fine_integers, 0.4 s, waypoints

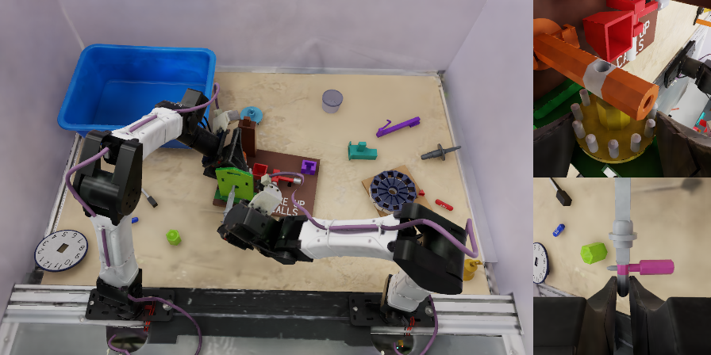R 164 90 99, 57 48 -67, -13 -75 -65, 10. L 311 69 97, -13 -76 -63, -13 -62 77, 70. Camera -158 -1 963, 47 0 -88, 2 -100 2
16443,9034,9869,-23701,4306,-6871,986,31118,6879,9711,22482,-2169,-722,6965

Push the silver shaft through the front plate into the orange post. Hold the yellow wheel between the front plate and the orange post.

16432,8678,9612,-24274,4162,-7063,0,30969,7133,8996,21957,-1872,-1020,5571
